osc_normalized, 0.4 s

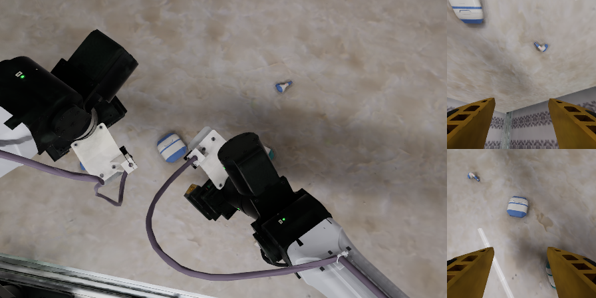R 273 17 68, 29 55 -78, 86 -51 -4, 69. L 303 224 140, 22 26 -94, -75 66 1, 68. Camera 154 -24 769, 23 4 -97, 19 -98 0

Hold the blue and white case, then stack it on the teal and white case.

[0.004, 0.153, -0.052, -0.001, 0.004, -0.080, -0.47, 0.001, -0.003, 0.002, 0.000, 0.000, 0.000, -0.49]
